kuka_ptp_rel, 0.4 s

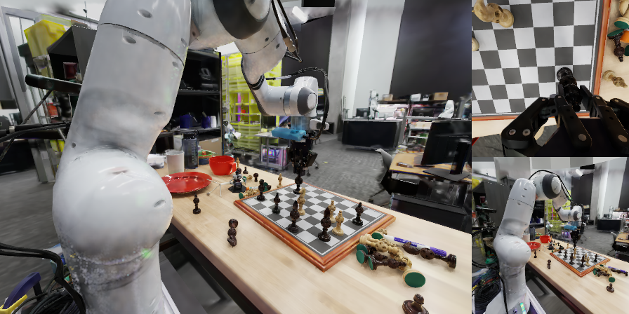R joints 0 20 8 -103 -3 124 21, 637 86 111, 0 0 -100, 21 98 0, 27. Camera -33 -309 361, 64 73 -25, 75 -66 -1

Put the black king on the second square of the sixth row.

PTP_REL {A1 -0.01, A2 -0.24, A3 -0.04, A4 0.32, A5 0.09, A6 -0.57, A7 -0.09}
GRIP(83.8)
